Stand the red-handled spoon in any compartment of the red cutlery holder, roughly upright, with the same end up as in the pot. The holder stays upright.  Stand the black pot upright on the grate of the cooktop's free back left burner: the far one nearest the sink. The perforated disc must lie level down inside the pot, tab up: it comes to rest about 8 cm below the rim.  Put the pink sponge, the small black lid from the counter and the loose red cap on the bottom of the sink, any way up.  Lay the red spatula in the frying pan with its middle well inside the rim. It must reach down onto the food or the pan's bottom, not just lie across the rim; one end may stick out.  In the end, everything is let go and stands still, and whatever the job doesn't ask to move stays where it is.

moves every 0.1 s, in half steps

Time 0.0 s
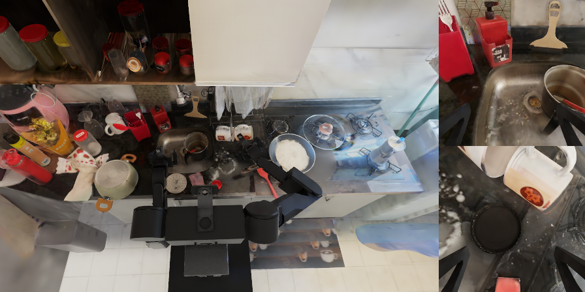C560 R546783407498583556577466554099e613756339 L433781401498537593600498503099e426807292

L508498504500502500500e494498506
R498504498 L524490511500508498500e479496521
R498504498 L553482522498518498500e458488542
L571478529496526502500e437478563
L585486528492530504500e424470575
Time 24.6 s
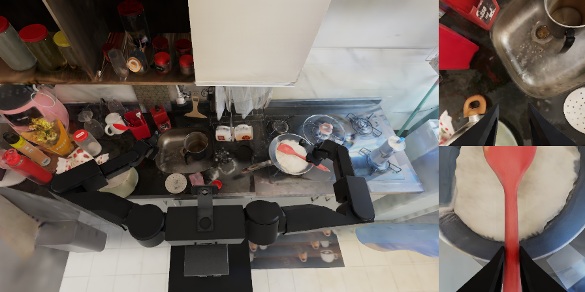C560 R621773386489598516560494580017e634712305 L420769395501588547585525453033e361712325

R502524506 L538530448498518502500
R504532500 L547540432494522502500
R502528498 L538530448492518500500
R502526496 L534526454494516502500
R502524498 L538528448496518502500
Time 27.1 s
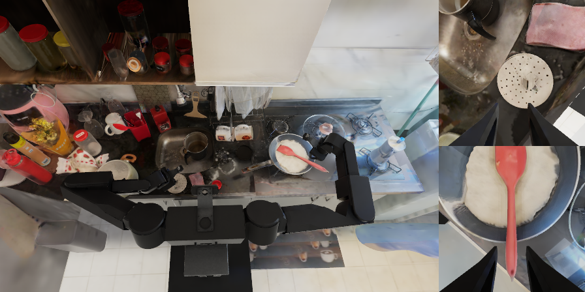C560 R623759386491598515561493579033e634711305 L445786362515591540555526420033e364724331

R496482504 L521510483496508500500e508524508
R496482504 L523510481496510498500e508526508
R496484504 L521506485498506496500
R496486506 L516500495
R496490504e500490500 L516502493
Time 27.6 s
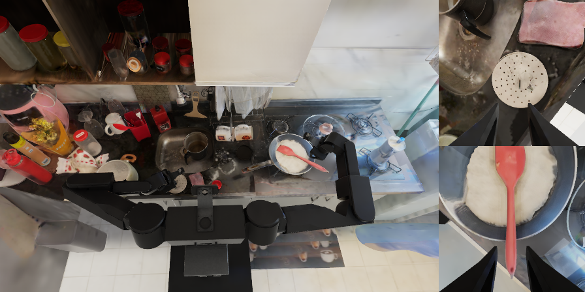C560 R623758386491598515561493579033e635711305 L446787360515591538553526419033e364726332

R496490504e500490500 L514502493
R498494502 L514502493
L514502493
R498496500 L512500495
L506500498
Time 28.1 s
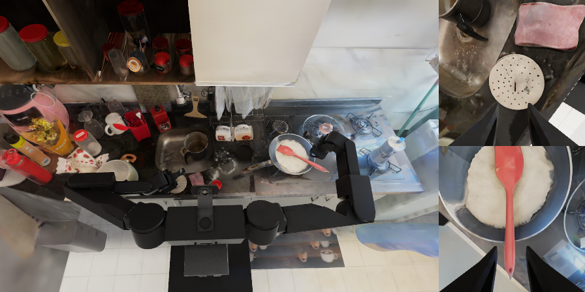C560 R622756387490598517560492579033e634710305 L447788359516591538552525418033e365727332

hold
hold
hold
hold
hold
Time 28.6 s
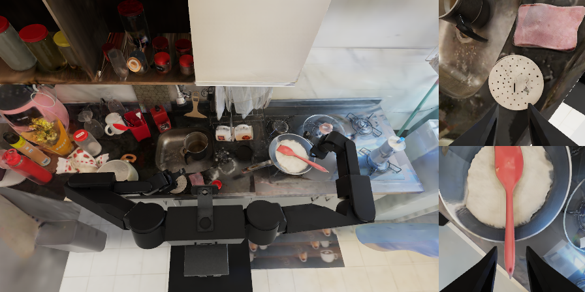C560 R622756387490598517560492579033e634710305 L448787359517591538552524418033e365727333

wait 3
L506522506
L511542513500504500500
L509556518
L495560528498496506500
L493546522498496506500
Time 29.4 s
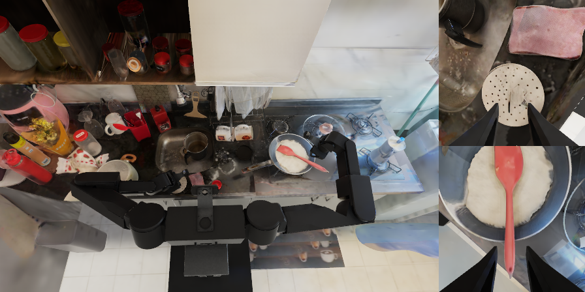C560 R622756387490598517561492579033e634710305 L451795361519591537550524417033e367732336

L493532516
L491522512
L492522510
L494518508500498502467
L492512508500498502467e498510494
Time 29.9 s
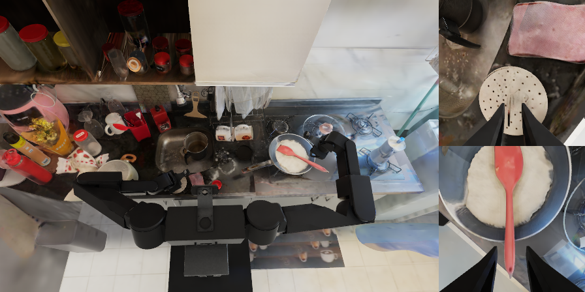C560 R622756387490598517561492579033e634710305 L452798362519591537550523416011e369734337

L490510506500498504481
L490508510
L488508509
L488508509
L488484507
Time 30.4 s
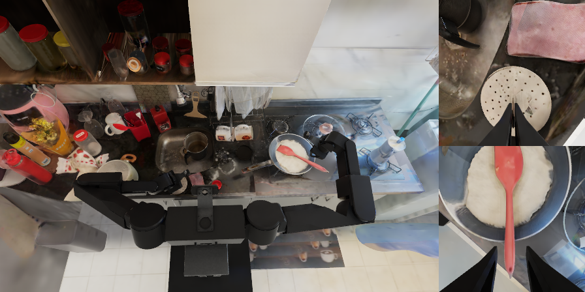C560 R622756387490598517561492579033e634710305 L452799363519591537550523416003e369735337

L490460506
L494418500
L500380502
L502394502510502496498
L500430500508502496498
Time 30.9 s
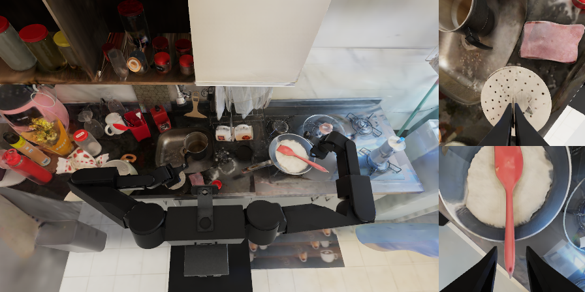C560 R622756387490598517561492579033e634710305 L451782364517592536550523417003e367726337

L498466492
L494476496
L494482498
L494486494
L494488496
L494488496
L494490496
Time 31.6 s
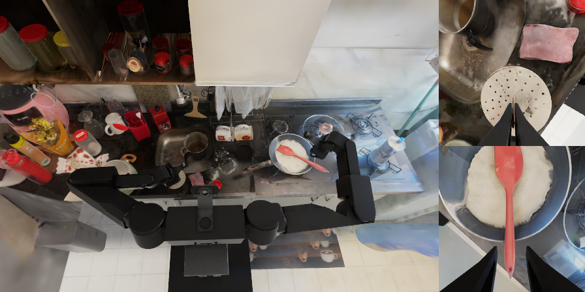C560 R622756387490598517561492579033e634710305 L451780364518591536551523417003e367725336

L494490496
L496492496
L500494498
hold
hold
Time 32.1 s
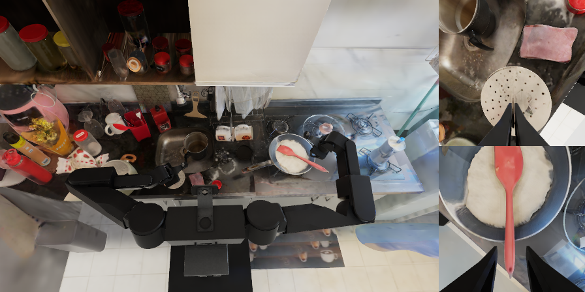C560 R622756387490598517561492579033e634710305 L451778363518591537550524417003e366724336

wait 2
L509500526
L519500555
L526502583502500498498
L523504565
L517504565
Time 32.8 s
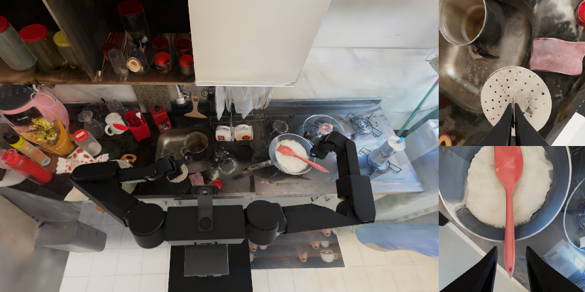C560 R622756387490598517561492579033e634710305 L454778372519591536550523416003e369723340

L525506569500500498498
L534504588
L519504565
L519504563500500498498
L525504569
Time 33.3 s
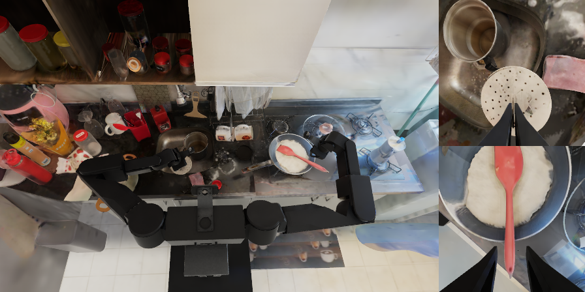C560 R622756387490598517561492579033e634710305 L459779385522591534548521415003e374723347

L530502589
L523500563
L519504559500498498498
L525506567500502496498
L532502590
